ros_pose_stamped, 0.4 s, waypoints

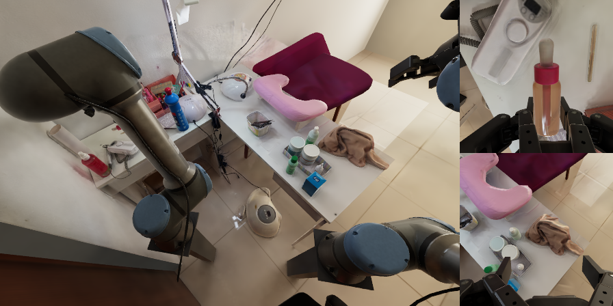R 369 -370 434, 49 0 -87, -1 -100 0, 87. L 449 682 113, 2 -15 -99, 85 53 -6, 32. Camera -118 2 763, 56 16 -82, 16 -98 -8
right_pose: {position: {x: 0.3693, y: -0.3702, z: 0.4342}, orientation: {x: 0.968, y: -0.003, z: 0.252, w: 0.000}}
right_gripper: {position: 0.0870}
left_pose: {position: {x: 0.4490, y: 0.6821, z: 0.1134}, orientation: {x: 0.482, y: 0.873, z: -0.062, w: 0.045}}
left_gripper: {position: 0.0322}

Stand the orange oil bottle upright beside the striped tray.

right_pose: {position: {x: 0.3693, y: -0.3703, z: 0.4342}, orientation: {x: 0.968, y: -0.003, z: 0.252, w: 0.000}}
right_gripper: {position: 0.0871}
left_pose: {position: {x: 0.4324, y: 0.6212, z: 0.1618}, orientation: {x: 0.523, y: 0.851, z: -0.039, w: 0.027}}
left_gripper: {position: 0.0000}
